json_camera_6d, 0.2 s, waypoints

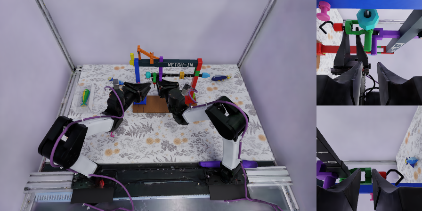R 3 -131 941, -20 -81 55, -5 57 82, 20. L -53 -93 868, 50 -70 51, 3 -58 -81, 25. Camera 899, 2 -57 -82
{"right": {"position": [0.003, -0.131, 0.941], "rotation": [0.978, -0.139, 0.156, -0.049, 0.571, 0.820], "gripper": 0.020}, "left": {"position": [-0.053, -0.093, 0.868], "rotation": [-0.866, -0.420, 0.272, 0.027, -0.581, -0.813], "gripper": 0.025}}

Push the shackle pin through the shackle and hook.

{"right": {"position": [0.004, -0.129, 0.942], "rotation": [0.978, -0.142, 0.150, -0.041, 0.578, 0.815], "gripper": 0.025}, "left": {"position": [-0.053, -0.093, 0.868], "rotation": [-0.866, -0.420, 0.272, 0.026, -0.581, -0.814], "gripper": 0.025}}
